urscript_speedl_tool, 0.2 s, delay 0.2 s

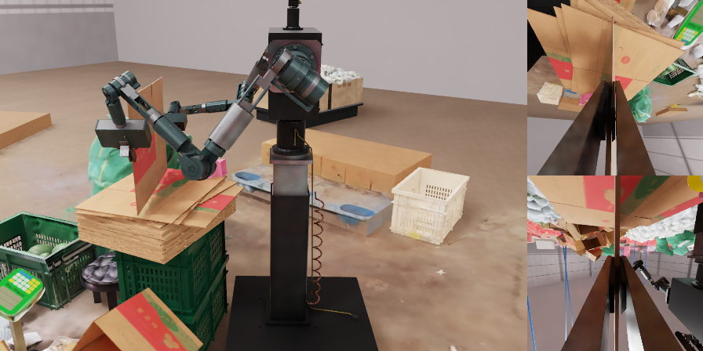R -421 535 1969, -1 26 -97, 100 0 -1, 3. L -429 480 1493, 1 84 55, -100 0 2, 3. Base. Camera 1452, 0 34 94, 100 0 0

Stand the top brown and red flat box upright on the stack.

speedl(in_tool([0.002, 0.000, 0.000, 0.00, 0.00, -0.01]), a=5) # right
rq_move(179) # right
speedl(in_tool([0.000, 0.000, 0.000, 0.00, 0.00, -0.02]), a=5) # left
rq_move(179) # left
set_base([0.000, 0.000, 0.00])
